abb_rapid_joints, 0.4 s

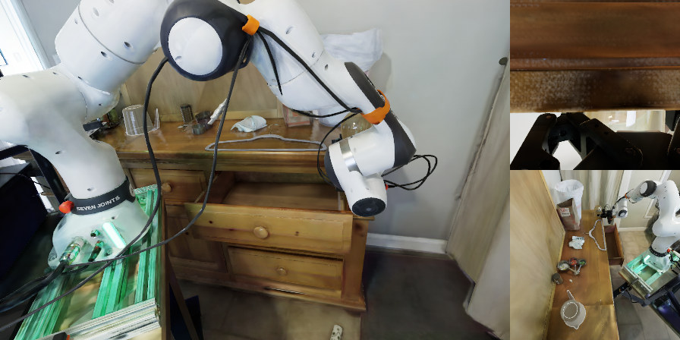R joints -30 60 17 -92 96 103 -153, 731 53 29, 53 84 9, -85 53 1, 81. Camera 208 -583 347, 24 85 -46, 94 -32 -11
MoveAbsJ [-29.7,60.1,16.8,-91.6,95.6,103.1,-153.1], vmax, fine, tool0;
g_MoveTo 80.7;

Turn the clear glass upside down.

MoveAbsJ [-29.5,61.2,16.7,-90.7,96.1,103.5,-153.5], vmax, fine, tool0;
g_MoveTo 40.3;
